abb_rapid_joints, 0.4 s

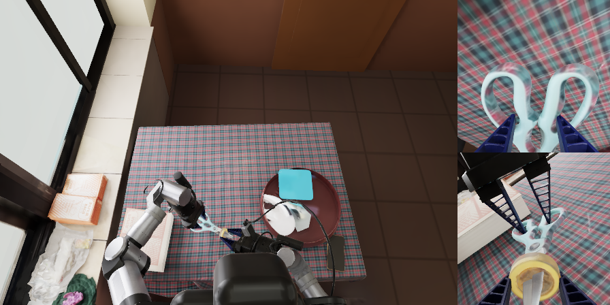R joints 0 -24 26 -102 -82 37 -140, 323 19 95, 45 84 -31, 75 -54 -38, 44. L joints -51 36 -39 -71 72 86 -4, 380 117 68, -14 -27 -95, 88 -47 0, 40. Camera 52 28 1324, 47 -3 -88, -4 -100 1
T_ROB_R: MoveAbsJ [-0.2,-24.2,25.6,-102.2,-82.3,37.0,-140.4], vmax, fine, tool0;
T_ROB_R: g_MoveTo 44.1;
T_ROB_L: MoveAbsJ [-51.0,35.9,-39.0,-71.2,72.5,85.7,-4.1], vmax, fine, tool0;
T_ROB_L: g_MoveTo 40.3;

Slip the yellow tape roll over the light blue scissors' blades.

T_ROB_R: MoveAbsJ [-2.2,-24.4,27.8,-100.3,-83.1,34.7,-140.5], vmax, fine, tool0;
T_ROB_R: g_MoveTo 0.0;
T_ROB_L: g_MoveTo 0.0;
